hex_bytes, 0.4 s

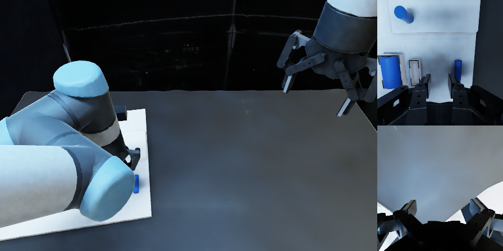R 210 283 325, -1 100 0, 77 1 -63, 85. L -179 530 331, 0 100 -1, 99 0 14, 28. Camera 597, -1 73 68, 100 1 0

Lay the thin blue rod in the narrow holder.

8008008008008008000017FC826831800800800AC9
